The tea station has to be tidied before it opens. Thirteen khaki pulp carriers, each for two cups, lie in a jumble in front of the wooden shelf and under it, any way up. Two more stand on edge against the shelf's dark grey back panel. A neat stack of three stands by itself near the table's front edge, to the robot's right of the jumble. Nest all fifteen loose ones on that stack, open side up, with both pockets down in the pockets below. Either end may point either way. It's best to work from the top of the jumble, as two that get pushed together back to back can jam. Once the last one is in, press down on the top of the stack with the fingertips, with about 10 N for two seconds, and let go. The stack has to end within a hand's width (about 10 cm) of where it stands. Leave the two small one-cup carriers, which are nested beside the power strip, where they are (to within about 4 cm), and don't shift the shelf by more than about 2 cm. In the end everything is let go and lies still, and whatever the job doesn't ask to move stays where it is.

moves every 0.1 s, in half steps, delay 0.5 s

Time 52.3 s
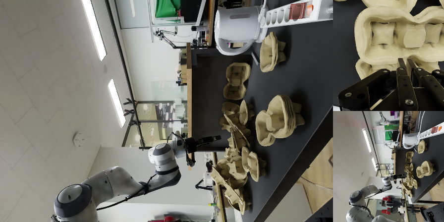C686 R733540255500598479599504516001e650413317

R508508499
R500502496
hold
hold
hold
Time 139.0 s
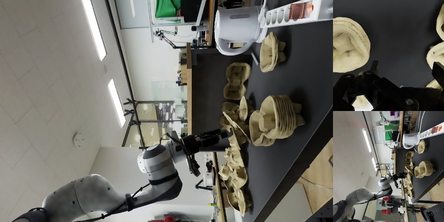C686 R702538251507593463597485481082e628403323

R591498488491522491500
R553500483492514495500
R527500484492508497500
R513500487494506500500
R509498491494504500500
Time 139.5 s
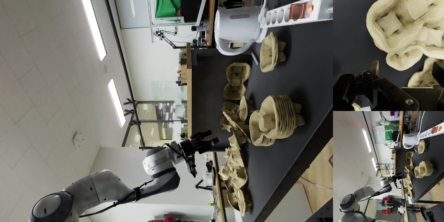C686 R730535254506590458588475460082e639407319

R507498490494502500500
R508498493494502500500
R507500492494502500500
R506502494
R504502496
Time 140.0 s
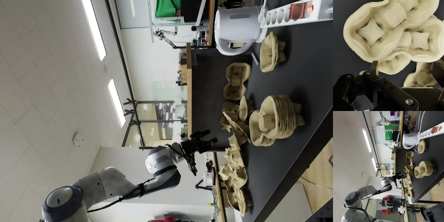C686 R736535253506590457586473456082e644409317

R502502496
hold
hold
hold
hold
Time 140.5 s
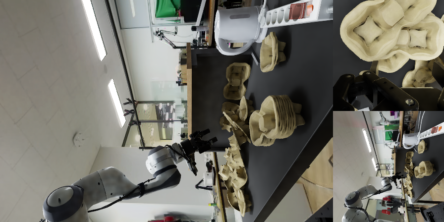C686 R737535252506589454585472456082e644410317

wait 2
R505512514497484510500
R512524527495470522500
R521544549493446540500
R532560564495430554500
R540572569494422560500
R544578565496418562500
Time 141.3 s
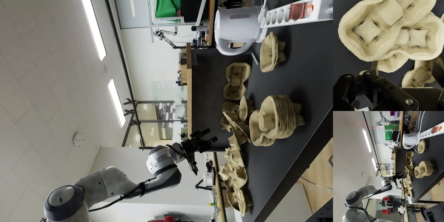C686 R737535252506588454586472457082e646410317

R534584536499436550500
R524588508500452538500
R512592469503474520500
R501598446503488508500
R500586442504496502500
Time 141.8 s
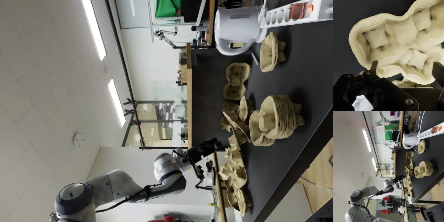C686 R741545263498586449600500496082e652415316

R501574452
R506552470506500496500
R509534485506500496500
R510518495504498494500
R508510501504498494500
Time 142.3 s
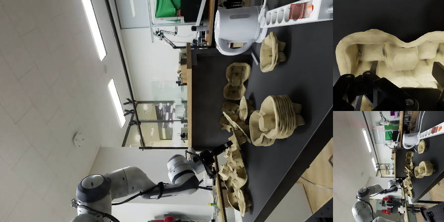C686 R742562258494584447598516514082e662424311

R506504504504498496500
R504502506506498496500
R504502506506498496500
R502504506506498496500
R502504506506498496500
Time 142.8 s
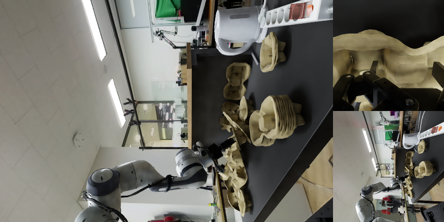C686 R742567255494584447598516513082e665429308

R502504506506498496500
R500504504506500498460
R496504504504500498460
R496504506504500500460
R495504508502500500460
R495502508502498502460
R495502508502498502460
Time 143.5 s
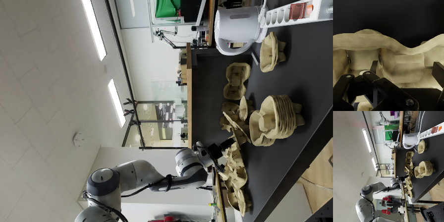C686 R743567255495585448598514514074e665429307

R496502506502498502460
R496502506
R496502506
R494502506
R494502506
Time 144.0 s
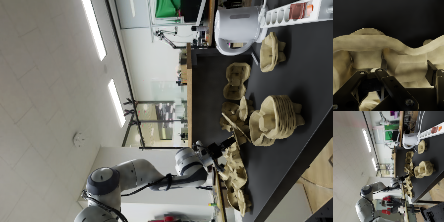C686 R743567255496586448598513514057e665429307

R495492508
R497482508
R501452512
R503422512
R499392508502504500490
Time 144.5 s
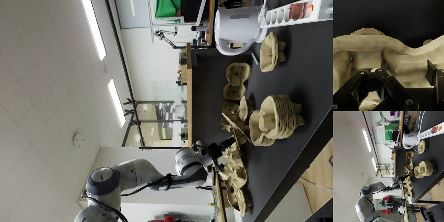C686 R744567255496586449598513515057e665429307

R490372501502506500490
R450374491516506501490
R415384485530504502490
R366398471544502501490
R334406463552502497490
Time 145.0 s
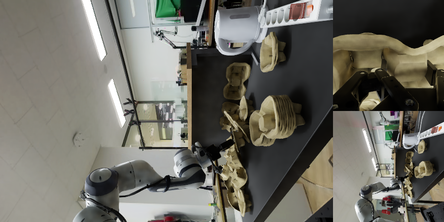C686 R745561259497587452598513517057e660424308

R314418460549500493490
R308426462543500489490
R312440470531498486490
R315450476523498485490
R319464476511498485490
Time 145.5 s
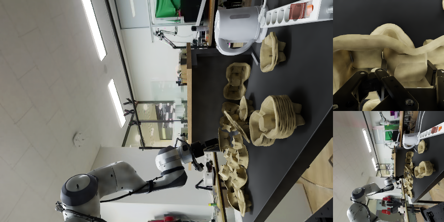C686 R727545256494597477597510521057e644413311

R323472475501498482490
R324484471489500479490
R322494468479500479490
R336502469471500478490
R351506472467502480490
